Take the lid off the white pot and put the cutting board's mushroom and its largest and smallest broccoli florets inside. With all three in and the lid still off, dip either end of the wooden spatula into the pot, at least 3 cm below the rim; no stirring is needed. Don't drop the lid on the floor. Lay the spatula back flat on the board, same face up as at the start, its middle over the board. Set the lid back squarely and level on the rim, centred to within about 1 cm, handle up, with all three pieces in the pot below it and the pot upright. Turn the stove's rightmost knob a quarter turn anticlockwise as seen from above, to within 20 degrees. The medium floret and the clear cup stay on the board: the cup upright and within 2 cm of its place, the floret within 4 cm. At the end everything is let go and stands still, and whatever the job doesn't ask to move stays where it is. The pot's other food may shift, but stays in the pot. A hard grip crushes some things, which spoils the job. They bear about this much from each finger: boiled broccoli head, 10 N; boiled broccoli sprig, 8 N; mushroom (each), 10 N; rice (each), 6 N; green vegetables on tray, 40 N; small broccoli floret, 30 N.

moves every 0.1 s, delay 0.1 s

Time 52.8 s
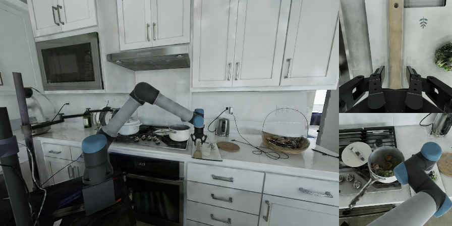C509 R561609481500600499596500472040

hold
hold
hold
R500499500500500500460
R500499500500500500460
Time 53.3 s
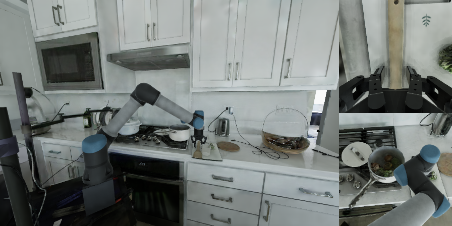C509 R561609481500600499596500472039

R500499500500500500461
R500499500500500500476
R500499500500500500476
R500499500500500500476
R500493500501502500490
R500487500501504500490
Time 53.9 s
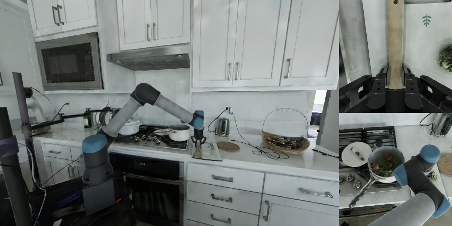C509 R561609481500600500596500471024

R501482500500506500490
R501481500500506500490
R502486500500505499490
R501491500
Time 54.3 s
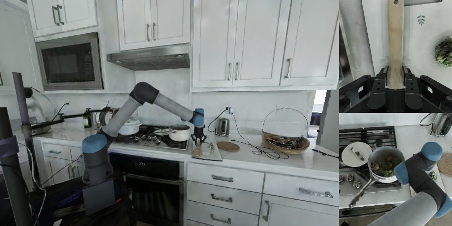C509 R561604481499600500593501464024

R502496500
R501497501
R501497501
R501497501
R501498500
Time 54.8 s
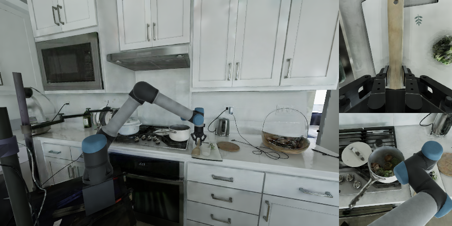C509 R561603481500600500593500464024

hold
hold
R500492505
R499471516
R496443532
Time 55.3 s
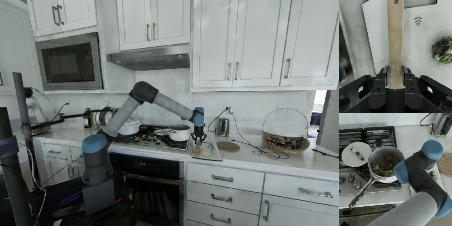C509 R561600483500600500593500464024

R489416544
R480400550
R471394549
R466400543
